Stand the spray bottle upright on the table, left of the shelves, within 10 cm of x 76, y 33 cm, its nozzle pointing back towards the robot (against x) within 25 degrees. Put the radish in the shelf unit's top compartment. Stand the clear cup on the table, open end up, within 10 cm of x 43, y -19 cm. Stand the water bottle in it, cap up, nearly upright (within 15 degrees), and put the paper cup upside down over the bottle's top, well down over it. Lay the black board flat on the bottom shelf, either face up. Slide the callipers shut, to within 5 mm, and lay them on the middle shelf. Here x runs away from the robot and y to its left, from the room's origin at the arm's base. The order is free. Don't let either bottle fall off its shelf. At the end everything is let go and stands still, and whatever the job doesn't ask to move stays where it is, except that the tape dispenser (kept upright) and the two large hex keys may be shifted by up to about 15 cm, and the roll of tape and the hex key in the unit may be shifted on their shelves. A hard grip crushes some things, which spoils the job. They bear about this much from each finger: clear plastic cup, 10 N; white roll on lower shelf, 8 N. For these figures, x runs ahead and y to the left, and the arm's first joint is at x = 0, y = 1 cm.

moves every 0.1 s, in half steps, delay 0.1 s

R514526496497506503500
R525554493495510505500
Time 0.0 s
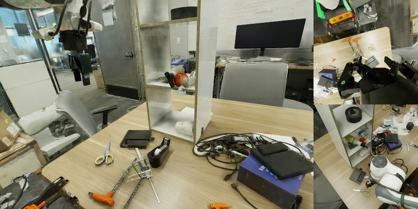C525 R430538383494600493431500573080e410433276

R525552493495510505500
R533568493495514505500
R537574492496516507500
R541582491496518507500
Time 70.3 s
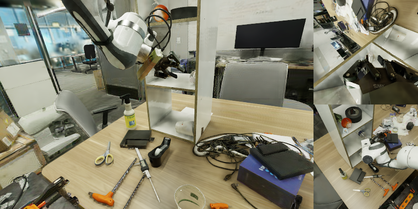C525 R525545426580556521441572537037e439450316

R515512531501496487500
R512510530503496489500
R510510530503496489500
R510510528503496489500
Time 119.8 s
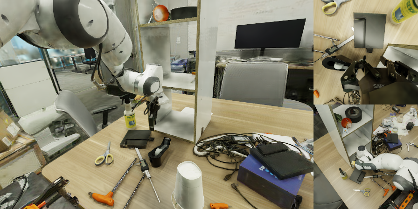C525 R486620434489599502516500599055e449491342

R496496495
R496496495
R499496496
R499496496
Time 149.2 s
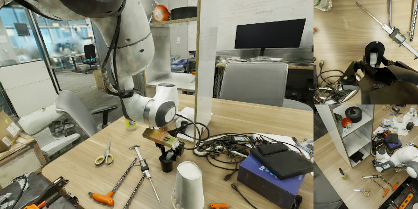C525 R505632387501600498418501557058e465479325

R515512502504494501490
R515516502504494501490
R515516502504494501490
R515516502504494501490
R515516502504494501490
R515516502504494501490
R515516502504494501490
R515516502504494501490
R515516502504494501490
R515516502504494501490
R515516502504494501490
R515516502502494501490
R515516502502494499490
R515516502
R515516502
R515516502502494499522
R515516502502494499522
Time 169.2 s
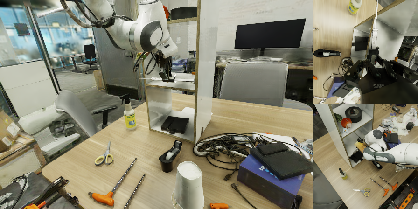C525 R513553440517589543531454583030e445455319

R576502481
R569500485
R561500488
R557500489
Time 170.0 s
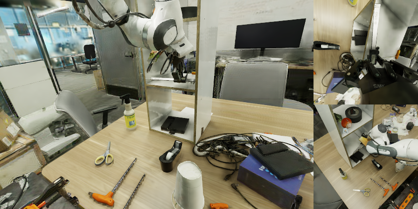C525 R526553435517589542532455583030e450457318

R539500498
R540500495
R539500498
R533500499
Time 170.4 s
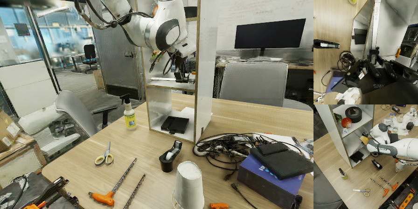C525 R528553434517589542532455583030e451458317

R529500500
R525500501
R523500502
R521500502
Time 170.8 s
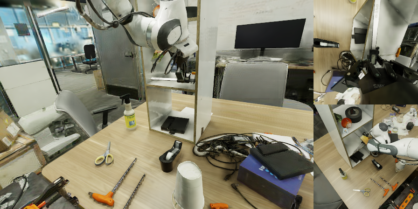C525 R529553434517589542532455583030e452458317

R519500501
R515500500
R514502498
R512502497
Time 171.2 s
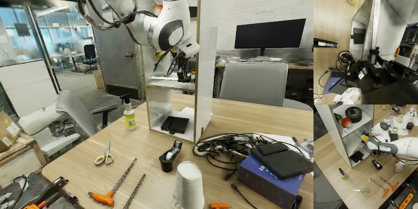C525 R530553434515589544531454583030e453459317

R511502495
R511500495
R511500493
R509500494
R509500494
R509500494
R509500494
R509500494
R499504504499510496490
R492506515499516496490
R490506515499516496490
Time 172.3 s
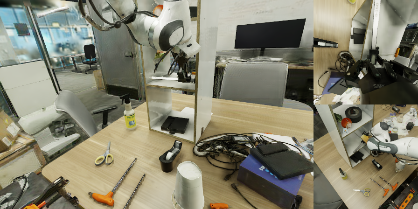C525 R531553435515589544531453583030e453459318

R487512522499526496490
R486514526499530496490
R485516529499534496490
R484512525501526498490
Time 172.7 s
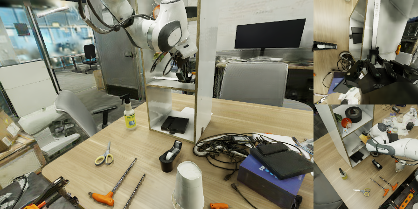C525 R531555436520589541539454580030e451460320

R482512524501518498490
R482514519501512498490
R483516515501510498490
R481516515501508498490
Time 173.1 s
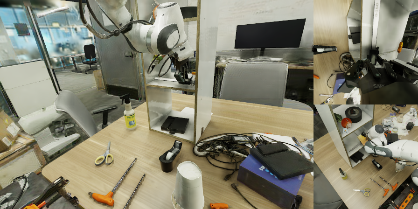C525 R532557437523589540545454577030e450462323

R479512516501506498490
R478506516501506498490
R476502517501506498490
R476498517501506498490
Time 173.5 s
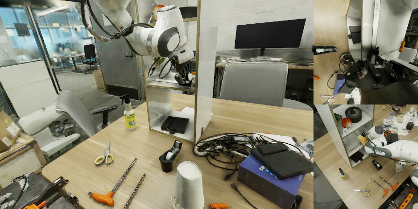C525 R532559437523589539546454576030e450463324

R476498517
R475498515
R478498512
R483500507
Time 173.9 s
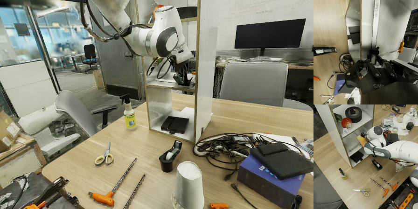C525 R531559439525589539546453575030e449463325

R493502498
R500502492
R502502491
R500502492
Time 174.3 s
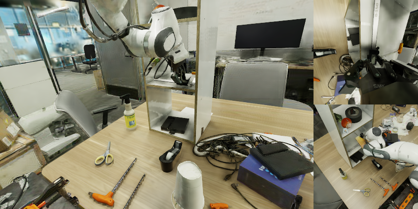C525 R529559440526588539547453574030e448463326

R497500497
R495498497
R496496499
R496496499
R496496499
R496496499
R496496499
R496496499
R498498499
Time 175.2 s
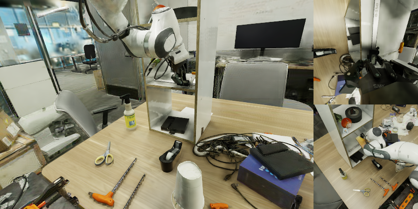C525 R530559440526588539548453574030e448463325

hold
hold
hold
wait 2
R502500499500498500516
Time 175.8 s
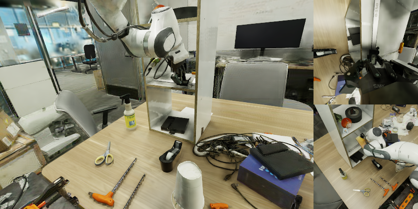C525 R529559439526588539548453574030e448463325

R500500500500498500516
R500500500500498500516
R500500500499498498510
R499504498
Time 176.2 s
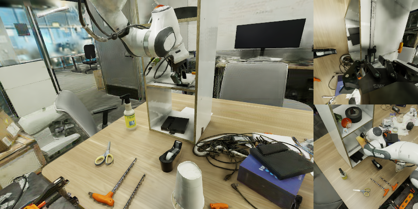C525 R529558440526588540548453574045e448462325

R499506498
R499506498
R500504500
hold
